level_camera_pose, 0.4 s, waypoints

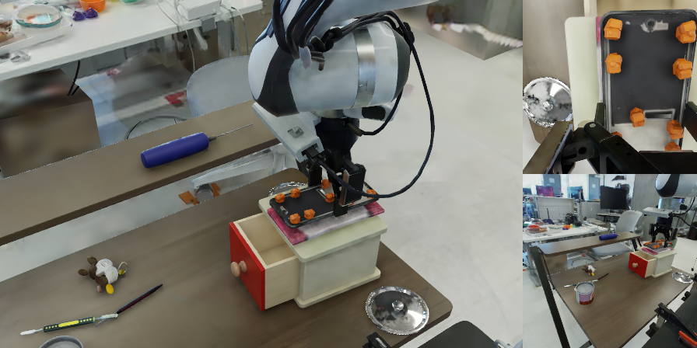R 102 588 711, 0 100 -1, -45 1 89, 74. Camera 732, 0 60 80, 100 0 0
R526647428500600499455501589074

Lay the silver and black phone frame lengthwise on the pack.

R526651427500600499456501590063
